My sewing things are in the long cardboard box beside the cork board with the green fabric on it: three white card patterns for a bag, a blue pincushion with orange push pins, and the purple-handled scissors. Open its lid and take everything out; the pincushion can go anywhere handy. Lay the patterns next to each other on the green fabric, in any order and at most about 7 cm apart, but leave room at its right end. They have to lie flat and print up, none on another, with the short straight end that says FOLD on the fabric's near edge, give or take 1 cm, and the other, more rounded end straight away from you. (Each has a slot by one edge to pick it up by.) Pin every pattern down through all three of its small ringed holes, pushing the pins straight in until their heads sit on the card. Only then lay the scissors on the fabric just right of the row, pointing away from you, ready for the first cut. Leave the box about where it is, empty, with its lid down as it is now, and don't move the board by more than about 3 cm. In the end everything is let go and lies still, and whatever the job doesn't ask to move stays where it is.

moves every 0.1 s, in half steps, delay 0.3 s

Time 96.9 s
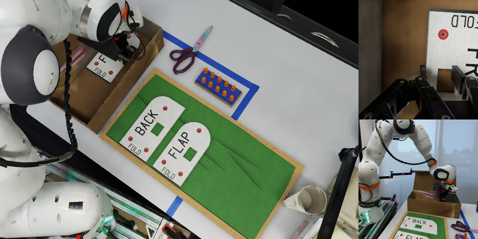C573 R432757379489598483414500551040e417613304

R507498501
R504498500
hold
hold
hold
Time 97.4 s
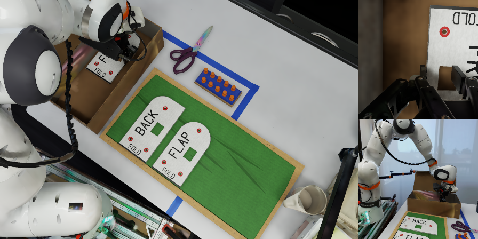C573 R433757379489598484415499552040e418613305

hold
hold
R502506496500506500500
R505512493500512500500
R505518493500512500500
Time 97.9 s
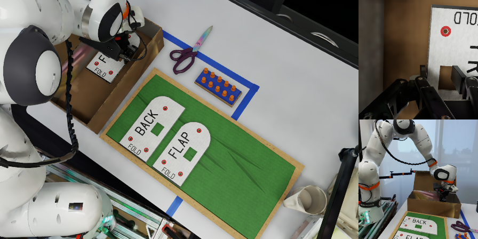C573 R433757379490598484414500551040e418613305

R502522492500510500500
R498524492500506500500
R494526494
R493526495
R494524497
R494522497499506503500
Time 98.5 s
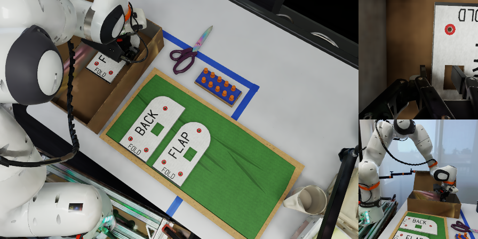C573 R435758379490598484415500553040e419613305

R494522497499506503500
R495516498499506503500
R495514498
R494512501501504502460
R494512501501504502460
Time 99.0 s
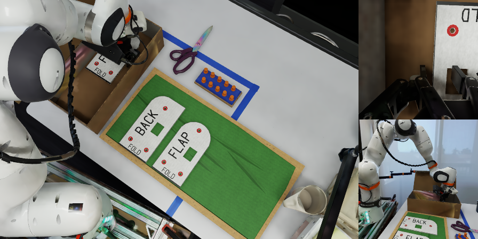C573 R434761378491598483415501553040e418614306

R495512498499504503463
R497514495499506503473
R498514492499504503482
R498514492498502501482
R498514492498502501482
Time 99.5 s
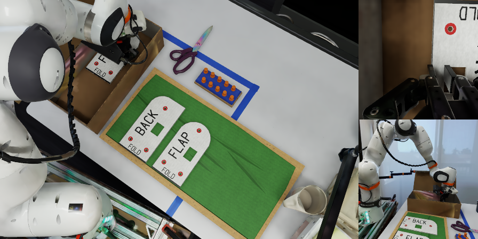C573 R434761379490598484416500554019e418615306

R498514492
R498514492
R498514492
R498514492
R498498480
R500482468
R500446456
R503410448
R505360449
R505322449
R512300447
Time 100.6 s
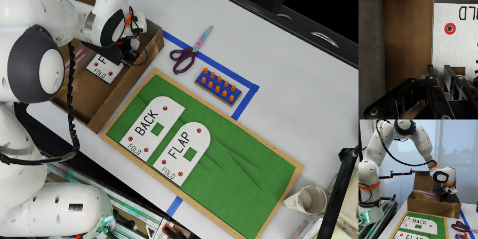C573 R434760378489598484417500555019e419613304

R517294444
R547338413
R577386385
R602440355
R613474339
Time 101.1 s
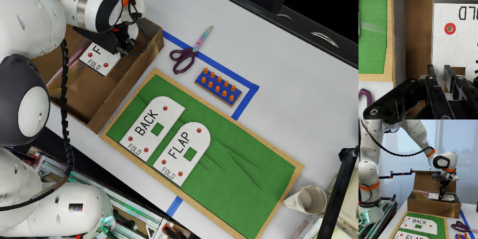C573 R438731373489598485417499555019e420602286

R614492332
R610496334499498503490
R605506341
R604516347
R602528352505496502490
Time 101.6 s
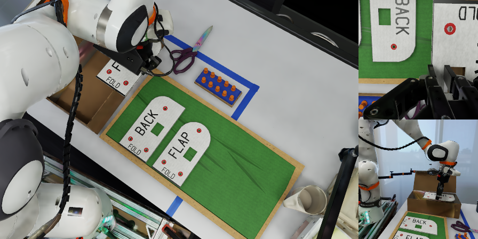C573 R460722350490598483418501557019e424596267

R604536356505496502490
R604542358505496502490
R605542360504496500490
R607544361
R611548363
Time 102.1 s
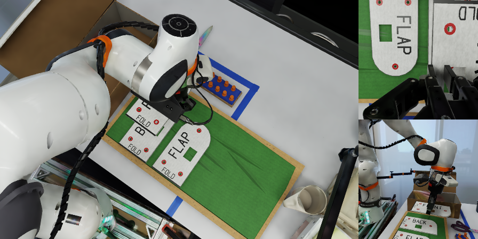C573 R483727321488598483419501559019e427595256

R616550363
R619552361500496500490
R621552365
R627552368
R612560393
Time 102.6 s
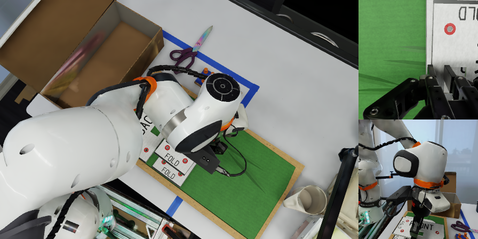C573 R503736294488598485419499559019e432596256

R594568414495496498490e583548593
R562570451495496498490e572546579
R537570479496494500490
R520556498
R513540506
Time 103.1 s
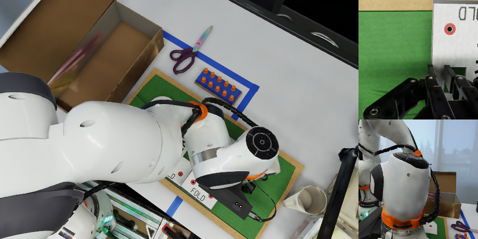C573 R521746271488598486420499560019e443600269

R511524507
R512516505
R512506505
R514500504
R512498505
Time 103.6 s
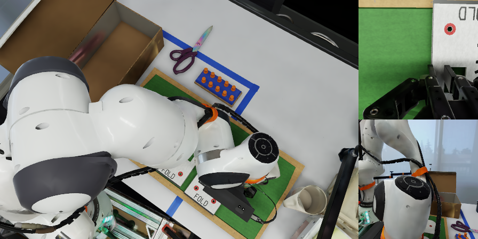C573 R522756269487598483419500559019e450606277

R512496505
R512496505
R512496505
R510498506
R506498503
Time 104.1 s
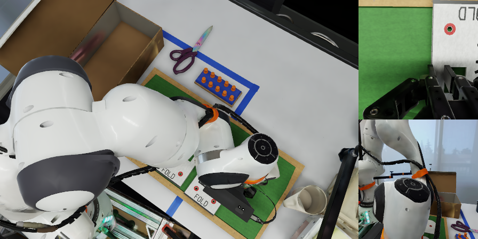C573 R522757269487598483419499559019e451606278

R504500502
hold
hold
hold
hold
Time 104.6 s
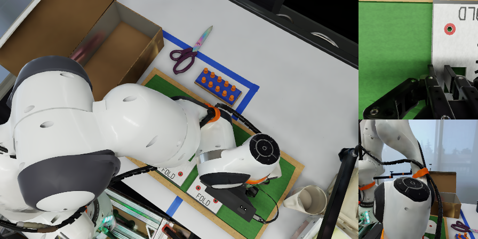C573 R524757270488598484418499558019e451607278

R499502498
R499504498
R499504498500502500514
R500504500500500500514
R500502500500500500514
R500500500500500500506
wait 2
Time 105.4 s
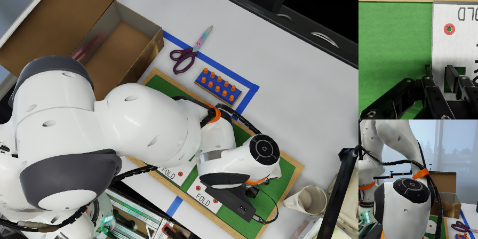C573 R524757270488598484419499558030e451607278

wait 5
R494482501
R489462501
R485432522
R480402546
R468408598501502502489
R460426640501502502489
R451454666499502503492
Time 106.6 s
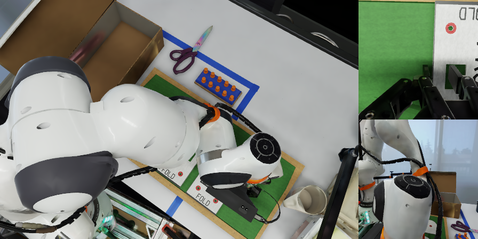C573 R525754270489598484418501557033e450606277

R447476675
R448488676493502504500
R453494676493504504500
R458498673493506504500
R461502671493506504500
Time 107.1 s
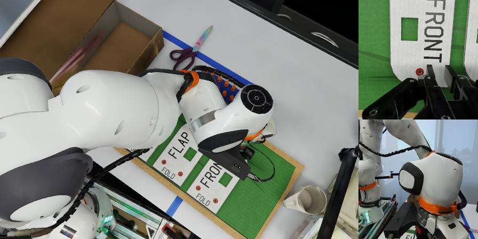C573 R520744294490599486418500557021e442601275

R464504672490504503500
R465506674490504503500
R471512659490504503500
R475518643490504503500
R484528601490504503500
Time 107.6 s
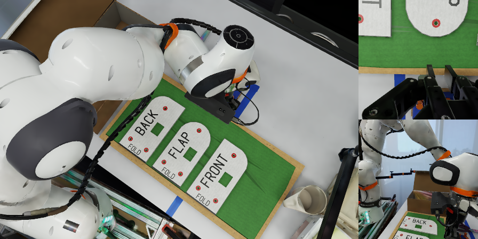C573 R511742333489599487417498556021e439606287

R491536569491504500500e515546556
R494534538491506500500
R494528517492506502500
R498516504494506501500
R499506498494504501500
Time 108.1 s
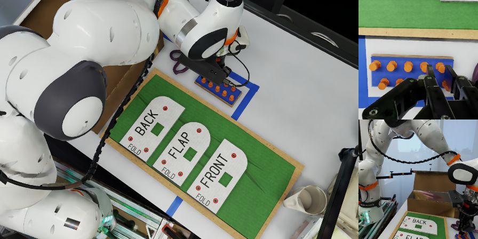C573 R506746356489598486417498556021e440613299

R496502498496504500500
R495500498496504500500
R495500498496504500500
R495500498496504500500
R495500498
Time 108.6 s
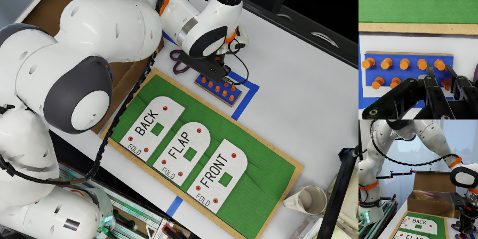C573 R507748358488598485418499557021e441616302

R495500496
R500500496
R502500495
R502500496
hold
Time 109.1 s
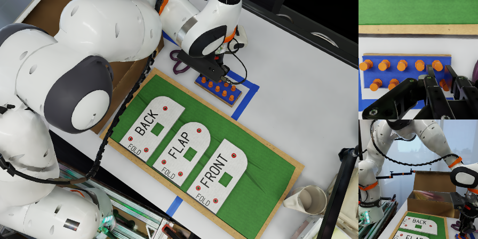C573 R506748358488598484419499558021e441616302

hold
hold
hold
R499506503
R498514508
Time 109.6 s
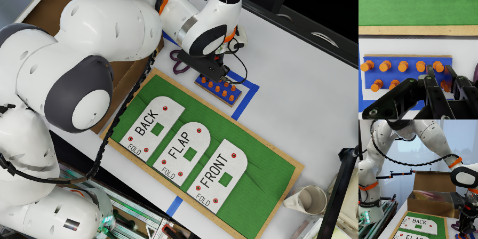C573 R506749358488598483419500558021e441616302

R498518508
R496522509
R498524508
R498524508
R499522507
R499520507
R500514509
